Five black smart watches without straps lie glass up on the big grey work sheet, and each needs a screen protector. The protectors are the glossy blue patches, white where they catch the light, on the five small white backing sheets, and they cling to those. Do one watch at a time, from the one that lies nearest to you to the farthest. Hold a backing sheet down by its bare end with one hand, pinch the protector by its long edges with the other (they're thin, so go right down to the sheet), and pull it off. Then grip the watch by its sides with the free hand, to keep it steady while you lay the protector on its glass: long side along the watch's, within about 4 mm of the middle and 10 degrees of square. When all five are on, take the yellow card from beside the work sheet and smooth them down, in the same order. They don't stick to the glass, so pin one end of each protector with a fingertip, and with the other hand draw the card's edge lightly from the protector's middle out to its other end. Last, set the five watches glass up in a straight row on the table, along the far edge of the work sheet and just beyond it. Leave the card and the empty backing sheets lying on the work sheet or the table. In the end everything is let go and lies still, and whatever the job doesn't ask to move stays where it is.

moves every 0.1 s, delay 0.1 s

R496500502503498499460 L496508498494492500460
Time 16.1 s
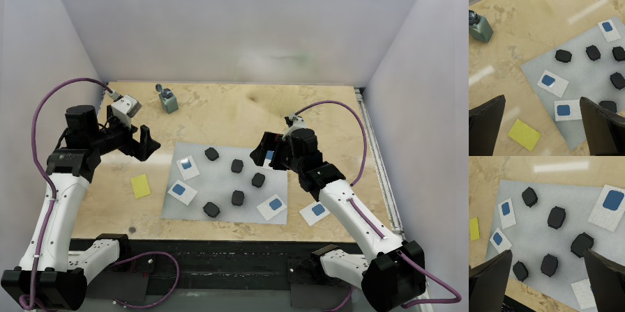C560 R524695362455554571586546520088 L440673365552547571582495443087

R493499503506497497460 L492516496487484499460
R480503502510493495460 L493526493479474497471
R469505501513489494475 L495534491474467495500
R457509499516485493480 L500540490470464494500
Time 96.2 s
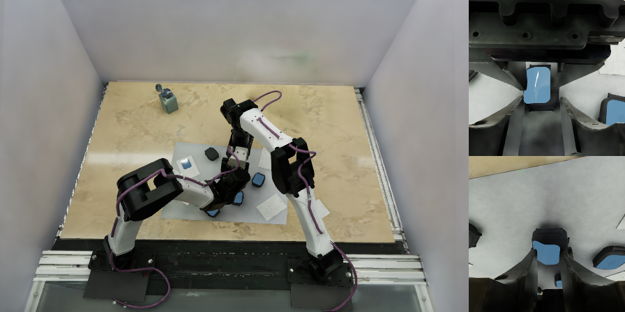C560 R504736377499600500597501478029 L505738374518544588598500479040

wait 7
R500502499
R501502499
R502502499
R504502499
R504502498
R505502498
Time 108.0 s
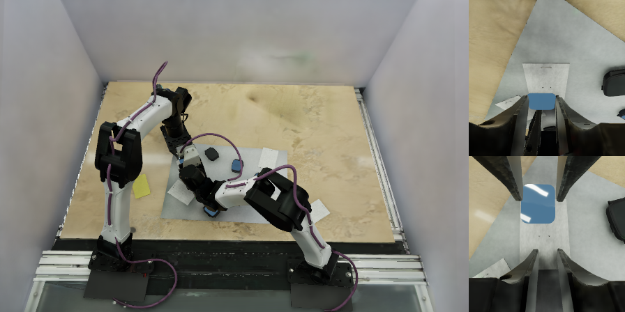C560 R462739369461546579589499545024 L455728382498600496590504542031

R491477504503499504500 L495487510502499498500
R492470504502500503500 L498489508502499498500
R492462502502496503540 L500489509503500498500
R492453501502491502540 L500490509503500498500
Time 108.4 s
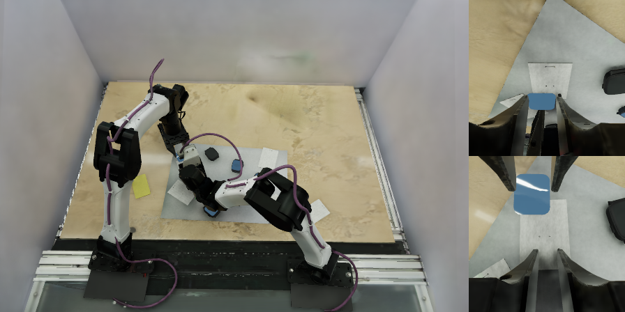C560 R462739369461547579589499545030 L453727383498600495590504543031

R501451506501483502530 L500490509503499498500
R508451511501476502500 L500490510503499498500
R533458525499475500500 L500491509503499498500
R555470533498475497500 L499494506
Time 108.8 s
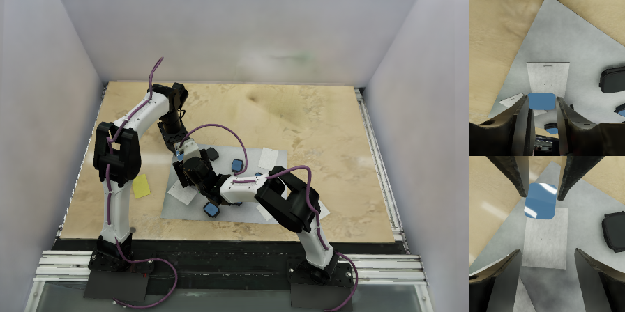C560 R464731370452548573583500555066 L453726384499600497590502543031

R554470536500480497500 L502497500500498500500
R543464534503484499500 L506498497498496500500
R518465519504487502500 L516496499497493499500
R500468506505489503500 L524495501496489498500
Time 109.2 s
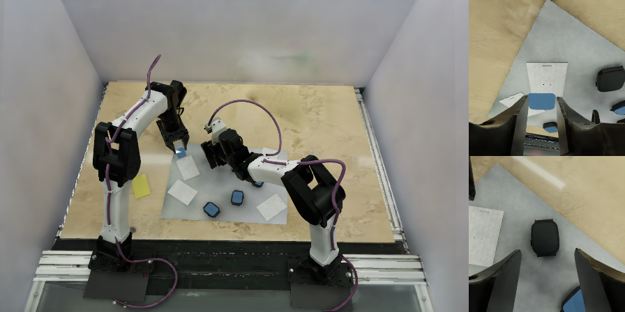C560 R486728385448554567579499562066 L453724385500600497590501545031

R490468501505491504500 L534494506496486498500
R489468502506493504500 L542493507496484498500
R490467503506494504500 L548492509497484498500
R490466505507495505500 L549492509498484498500
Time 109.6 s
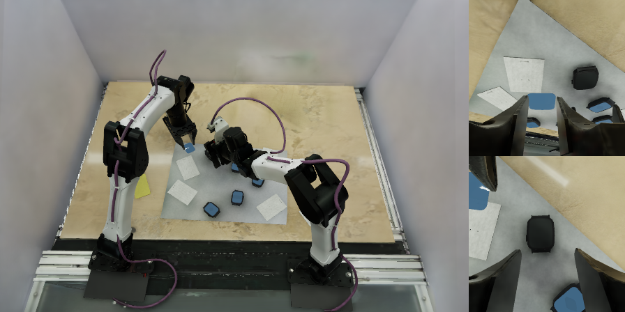C560 R487728384446555563575499566066 L462722390503600497584499554031

R491467505506496505500 L545497507500487498500
R491468505506496505500 L540502505502489498500
R491476505507498505500 L527511500502492501500
R491487505507499505500 L517517500503494502500
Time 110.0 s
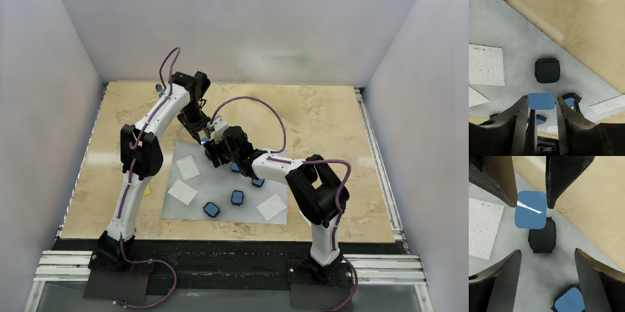C560 R486727384444554563574499567066 L475721394506600499579496562031

R491495506507501506500 L510525500502496504500
R490503506507502506500 L505533498499497505500
R492515503504502505500 L503526500500497505500
R493525501502502503500 L503523500500498504500
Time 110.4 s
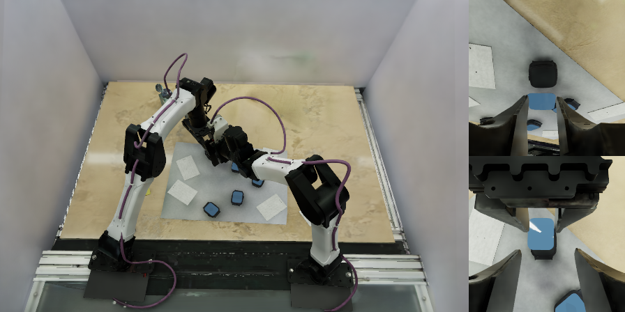C560 R484725386442549565574499567066 L478727393505600498577498564031

R496525500501502502500 L502521498500498504500
R497520500501502502500 L502517497500499504500
R496511501502502503500 L502514497500499503500
R496506502502502503500 L503512498501499503500
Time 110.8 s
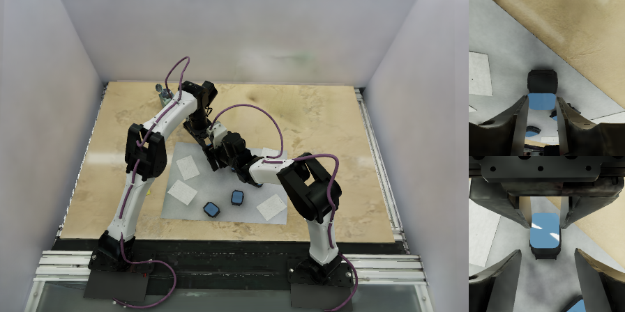C560 R484733385443551565574499567066 L478730393503600498576499565031

R496505502501502503500 L502511497
R497506501501502502500 L502510497500499503500
R497506500 L502508497
R498505500 L502507498
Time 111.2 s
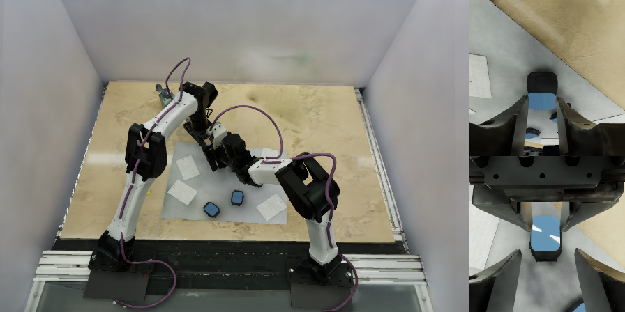C560 R484734385443550565575499566066 L478731393503600497576499565031

R498504500 L502507498
R498504501 L502507498
R498504500 L501506498
R499504500 L499505499
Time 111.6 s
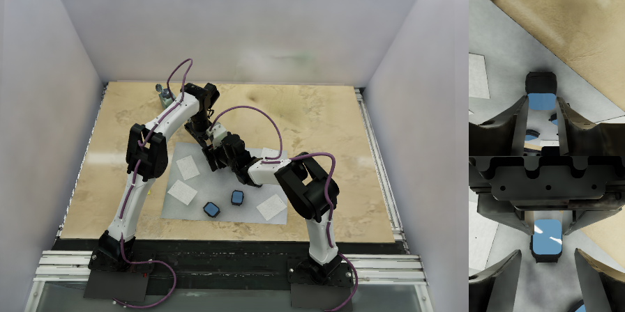C560 R483734385443549566575499566066 L479732392501600498576500565031

R499503500 L498503500
L498501500
R499498501
hold
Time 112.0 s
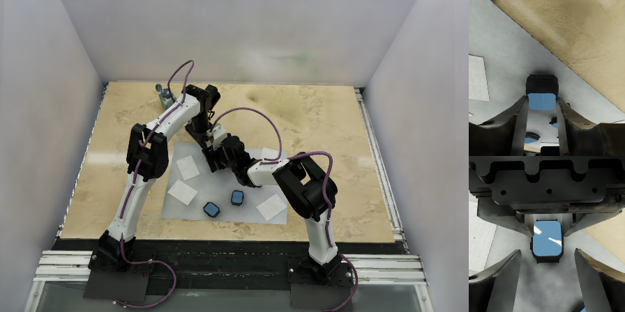C560 R483735385443548566576500565066 L479733392500600498576501565031

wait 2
R499501501500500501500
R498503502501500501500
R498507502
R499512502
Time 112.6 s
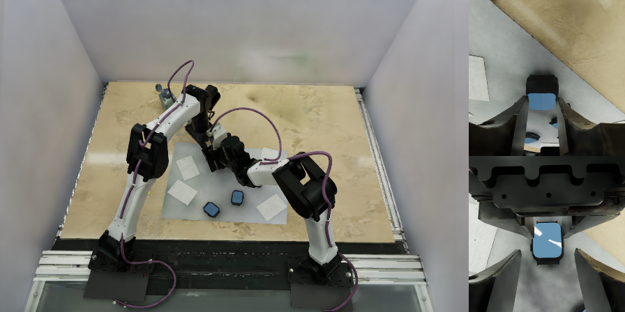C560 R483735386443547567576500565066 L479733392500600498576501565031

R500511501
R500508500
R500504500
R500502500
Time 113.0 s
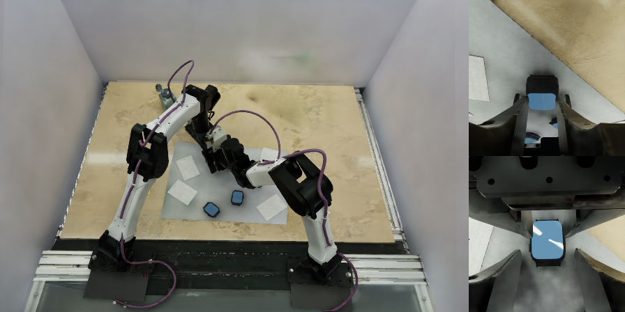C560 R482738386443547567576500565066 L479733392500600498576501565031

R500502500 L501499501
R501503499 L502500502501500499500
R501504499499499499470 L502502502
R501503499499499499470 L502504502
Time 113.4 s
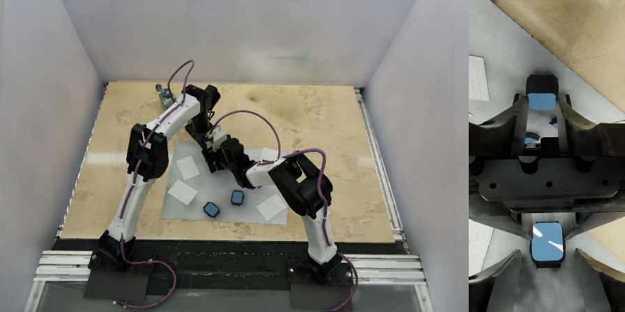C560 R482738386442547567576500565062 L479734392500600498576501565031

R501503499499499499479 L501505501
R501503499 L501504501
R501503499 L502502501
R501503499 L502498502
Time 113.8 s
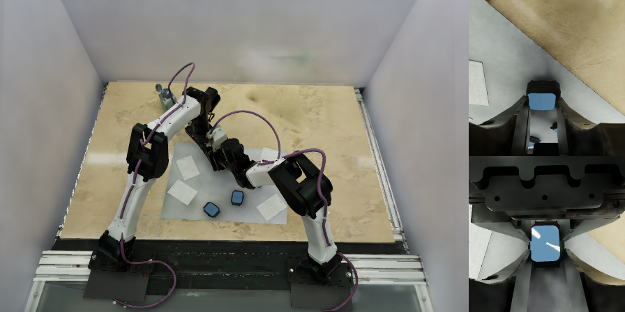C560 R482738386443547567576500565040 L479736391500600497576502565031

R501503499499500499506 L503496503
R501503499 L502496503
R501503499 L502496503
R501502499 L502496503
R501502499 L502496503
R500502499 L502496503
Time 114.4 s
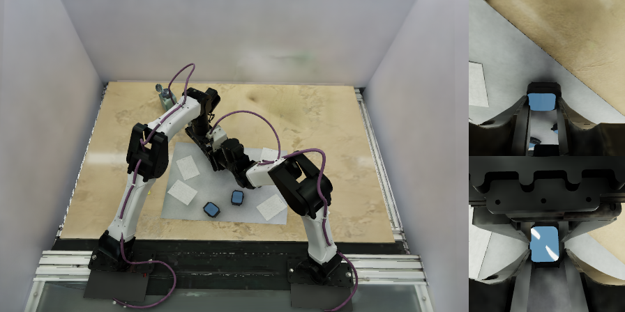C560 R482738386443547567576500565040 L479737391500600497576502565031

R501502499 L502496502
R501502499 L502496502
R501502499 L502496502
R500502499 L501496502
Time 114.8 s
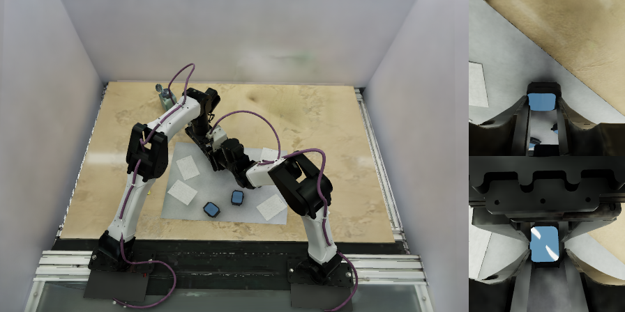C560 R482738386443547567576500565040 L479736391500600497576502565031

R501502499 L501496502
R501502499 L501496502
R501502499 L502496501
R500502499 L502496501
R501502499 L501496501
R501502499 L499497499
R501502499 L499497498
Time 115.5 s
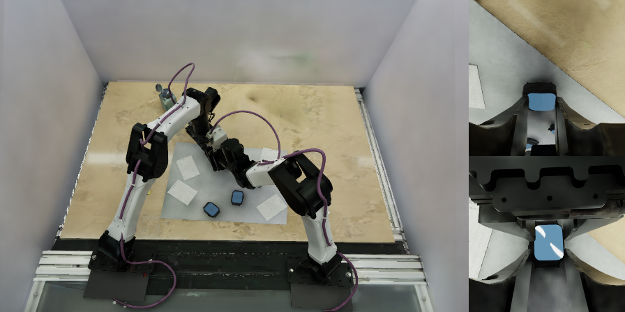C560 R482738386443547567576500565040 L480736392501600499576500565031

R501502499 L499498498
R501502499 L499499498
L498500498
R500502499 L499500498
L499500498
R501502499
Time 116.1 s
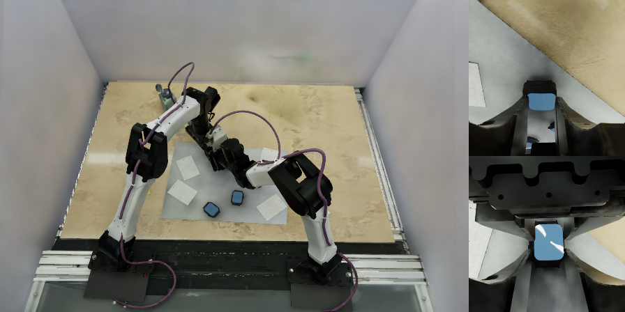C560 R482738386443547567576500565040 L479736392501600499576500565031

hold
hold
R501502499
hold
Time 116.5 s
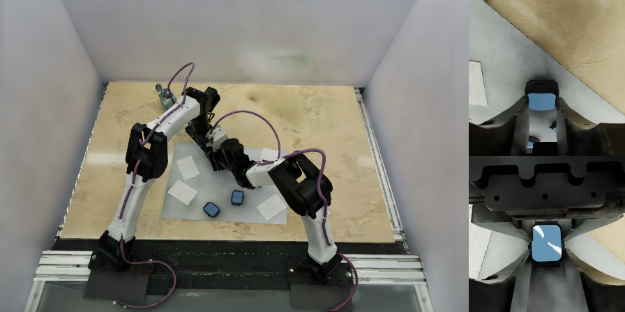C560 R482738386443547567576500565040 L479736392501600498576500565031

hold
L501500501500501500521
L501500501500501500521
L500500501500500500516
L500503500
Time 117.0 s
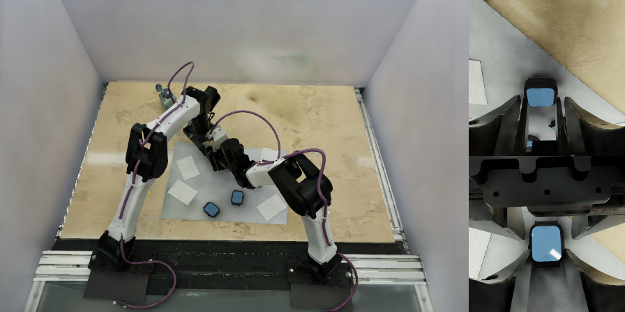C560 R482738386443547567576500565040 L479735392501600499576500565051

L499504499
L500504499
L499504499
R501501500499500500526 L500501500
R501501500499500500526 L500498502500500500500
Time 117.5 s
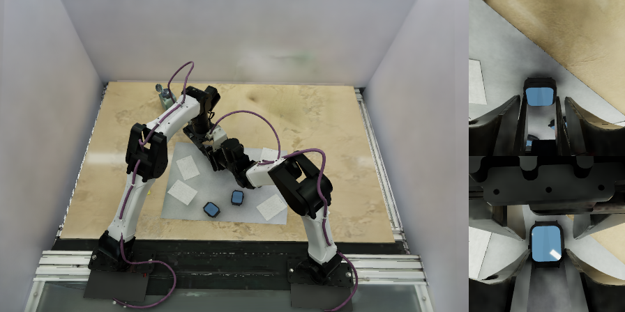C560 R483739386443547567576500565043 L479735392501600499576500565051

R499497501501500501520 L493490494496501502500
R499492504503500502500 L485485485491502505500
R502489503501501501500 L485476494494503503500
R503485500500501500500 L486472506498503501500
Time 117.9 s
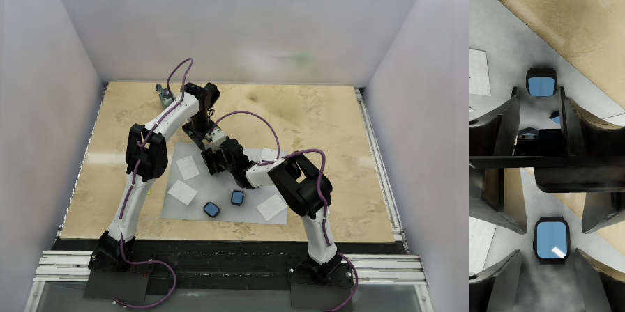C560 R482739384442549565575501566066 L479729392501600498576500565051

R505466500502502501500 L484482516502504497500
R507447500505502502500 L482495517504505496500
R506435496512504505500 L473508501499506497514
R502424494520506509500 L468508492499507498514
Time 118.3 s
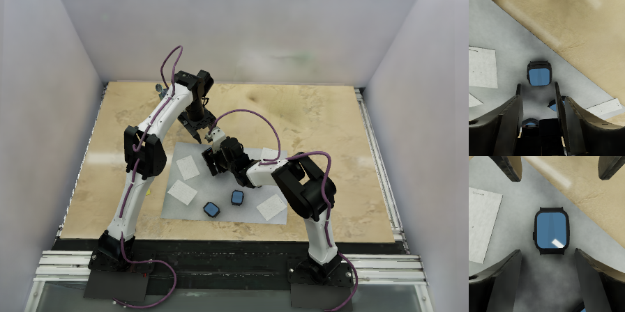C560 R484738382444554563575500566066 L475722396503600501578496563053

R504431475525509508460 L467498485501508497511
R504440457527510506460 L467491485504509496500
R505445439528510505460 L468491485505509495500
R508444434529511506473 L467497484504509496500
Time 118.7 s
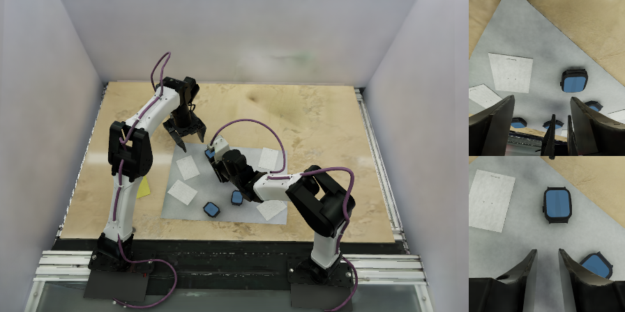C560 R488731368449551569577491563025 L463724389503600496581500559065

R507442434529511509477 L466502483503509496500
R506443434527511511492 L466504482502509497500
R500448444523508513500 L466503481502509497500
R498454454518506514500 L466502481502509497500
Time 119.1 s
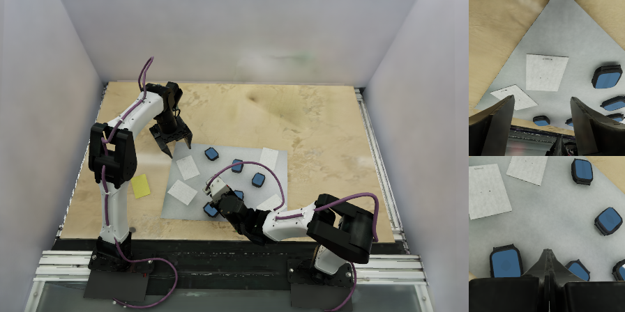C560 R490727339449541576573474563000 L452724382505600494584499554065

R498460477513507515500 L466502480502509497500
R499465493509507515500 L465503479502510497500
R499467504506507516500 L465504478502510497500
R498469506505506516500 L465504478501510497500
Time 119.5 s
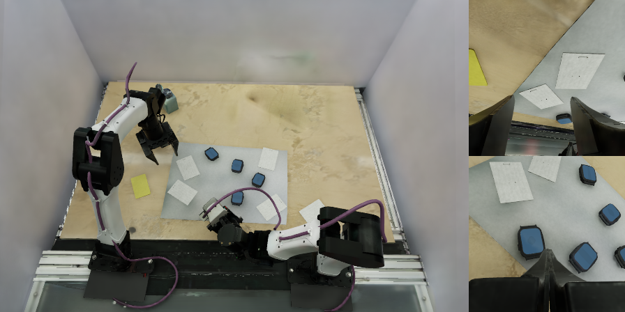C560 R490724328448534578572468561000 L441724375507600493587497549065

R497469507505505516500 L465504478501510497500
R496470507504505515500 L465505478501510498500
R495470506504505515500 L466505475501510498500
R495470506504504515500 L467505475501509498500
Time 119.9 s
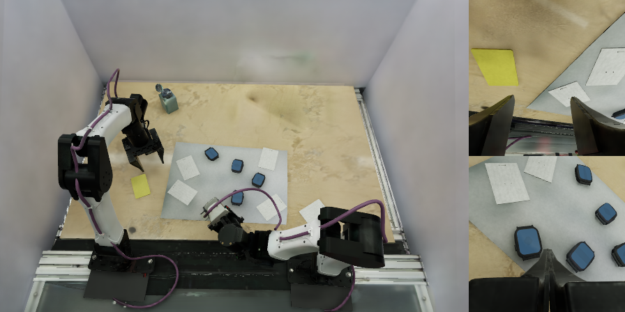C560 R490723329449533580573468560000 L430725368508599492590496544065

R493475505504504516500 L471506475502508498500
R492483504503503516500 L475507477502506498500
R493496503502503514500 L484513479502505500500
R493506501502503512500 L490517483503504502500
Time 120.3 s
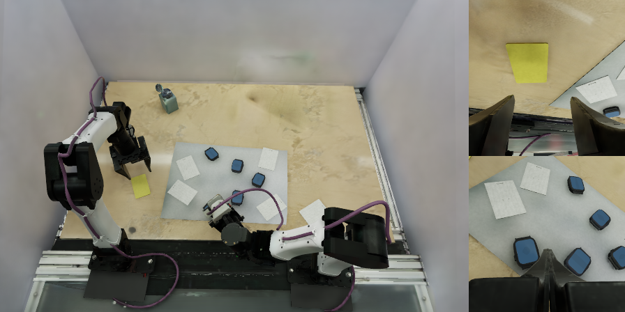C560 R490719330449525582578473556000 L421725360509599492591496541065

R495516499501502510500 L497526486501503503500
R496519498500502508500 L499532489499501504500
R496515497500501508500 L500531494499501504500
R494510498500500507500 L500529495498501503500
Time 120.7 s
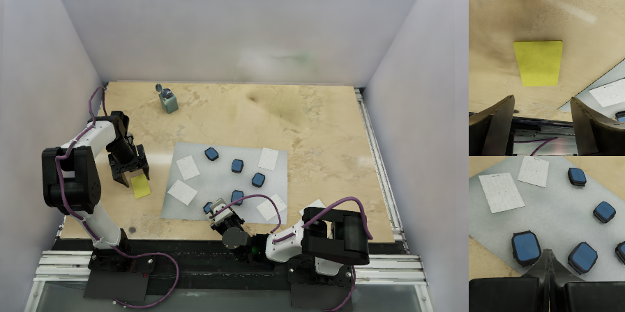C560 R491726330451524584580474554000 L419730355508599492592496539065

R494505498500500507500 L500525496498500503500
R494503498500500506500 L500523494497500502500
R494501498500500506500 L500520493497500502500
R495502498500500505500 L500517494497500502500
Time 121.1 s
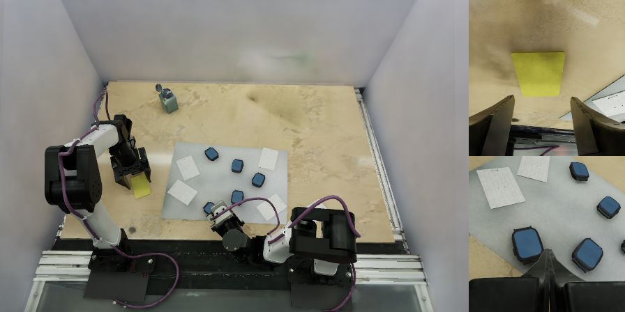C560 R491729330451524584581475554000 L420734355506600492592497539065

R496502498500499505500 L500516493496500502500
R496501498500499505500 L500514493496500502500
R496500498500499504500 L500514492496500501500
R494498498500499504500 L500513492496500501500
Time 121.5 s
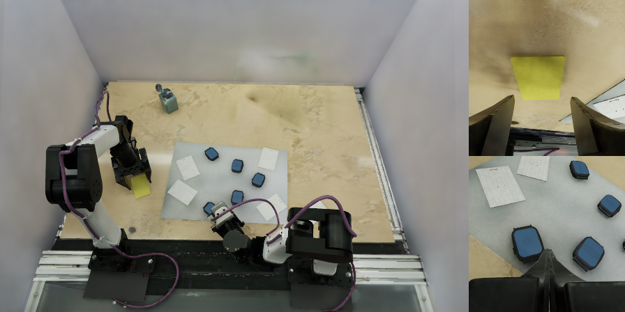C560 R491729330451523584581475553000 L420736356505600492592498538065

R494498498500499504500 L500512492496500501500
R494498498500499504500 L500511492496500501500
R495499498500499504500 L500506496
R496499499499499503500 L500502499
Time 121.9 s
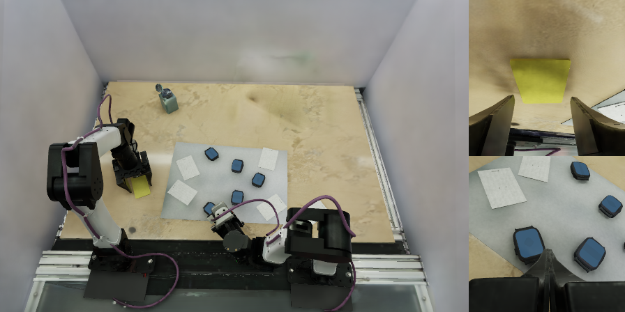C560 R490729330451522584581477554000 L420738354505599489592500538065

R497499499
R498499499
R498499500
R498499500
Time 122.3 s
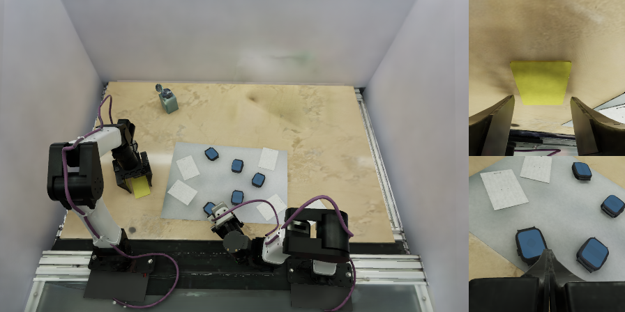C560 R490729330450522584582478554000 L420739354505599489592500538065

hold
hold
hold
hold
hold
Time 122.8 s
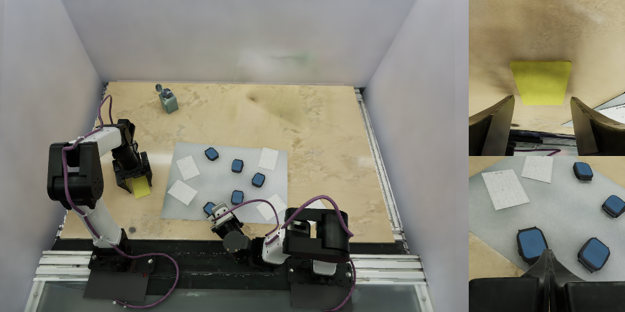C560 R490729330450522584581479554000 L420739354504599489592500538065

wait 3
L500502501
L500504501501500500500
L501505500
L501507499500500500500
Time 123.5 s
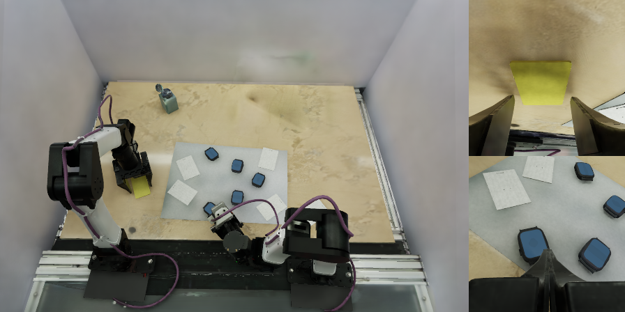C560 R489729329449522583581479555000 L420739354504599489592500538065

L501507499
L500507501
L500506501
L500505501
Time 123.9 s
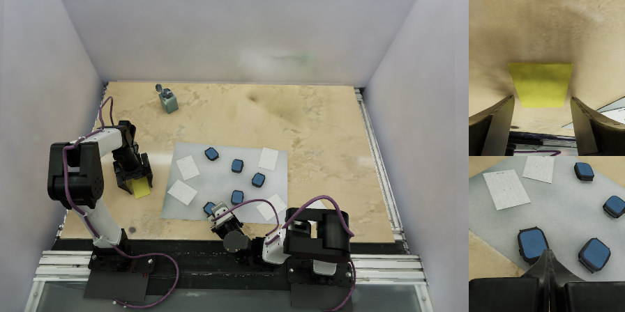C560 R489729329449522583581479555000 L420740353504599489592500538065

L500504501
L500504501
L500503501
L500503500
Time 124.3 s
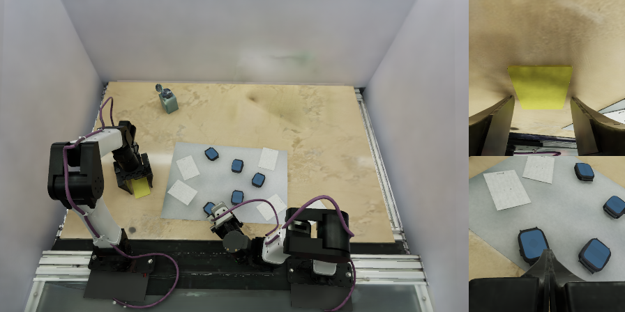C560 R489729329449522583581479555000 L420741353504599489592500538065

L500503500
L500503500
L500503500
L500503500
R501496500500500498500 L500501500
R500492500500500495500 L500500500
R499479500500500498500 L500500500500500500460
R497470501501500501500 L500500500500500500460
R499478502 L500496504501500500460
